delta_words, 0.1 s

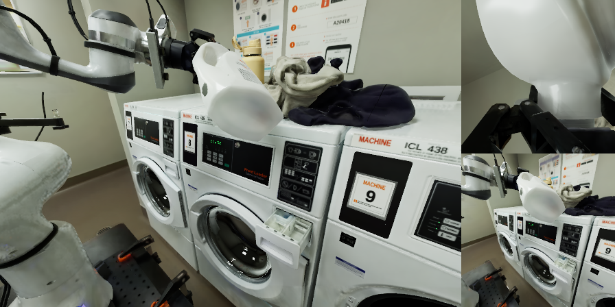R -12 -25 581, 96 22 -15, -15 90 40, 57. Camera 161, -2 39 92, 100 5 0

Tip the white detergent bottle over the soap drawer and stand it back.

R right 37 down 6 near 34 tipnear 8 cw 5 tipright 4 close 40
